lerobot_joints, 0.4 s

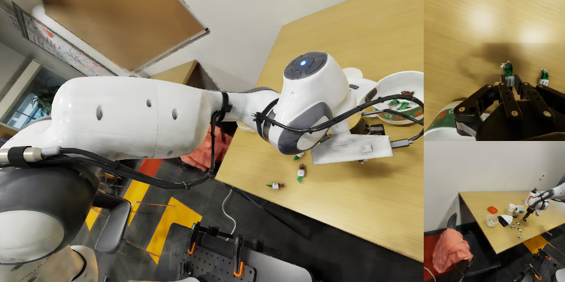R joints -38 46 -1 -103 2 151 -46, 500 -399 47, 1 -1 -100, -9 100 -1, 20. Camera 214 -519 636, 38 71 -59, 25 -69 -67
{"j1.pos": -37.7, "j2.pos": 45.9, "j3.pos": -1.0, "j4.pos": -103.2, "j5.pos": 1.5, "j6.pos": 150.9, "j7.pos": -46.1, "grip.pos": 23}

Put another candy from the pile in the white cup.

{"j1.pos": -32.9, "j2.pos": 43.3, "j3.pos": -1.3, "j4.pos": -91.6, "j5.pos": 0.7, "j6.pos": 136.6, "j7.pos": -41.9, "grip.pos": 0}
